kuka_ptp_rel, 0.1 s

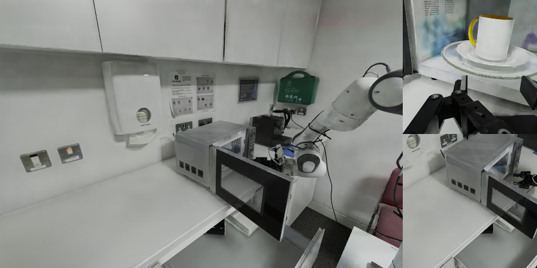R joints -14 11 -6 -142 124 111 20, 606 -41 97, 86 50 -11, 51 -86 7, 66. Camera 136 648 534, 75 -59 -31, -62 -78 -1

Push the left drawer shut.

PTP_REL {A1 -0.72, A2 -0.67, A3 -0.90, A4 -0.91, A5 -3.22, A6 -0.11, A7 0.23}
GRIP(57.2)
